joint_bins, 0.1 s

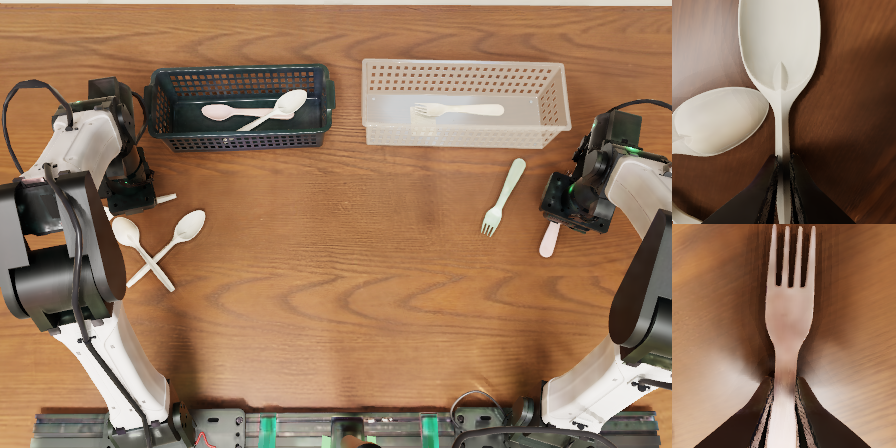R joints -15 108 64 -38 0 7, 339 -350 14, 12 -4 -99, -40 -92 -1, 15. L joints 10 120 82 -54 -8 -96, 360 346 14, -6 14 -99, 96 29 -2, 9. Camera 25 31 888, 32 -1 -95, 0 -100 1

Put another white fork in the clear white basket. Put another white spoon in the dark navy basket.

128 123 137 113 128 129 0 128 124 137 115 129 128 0
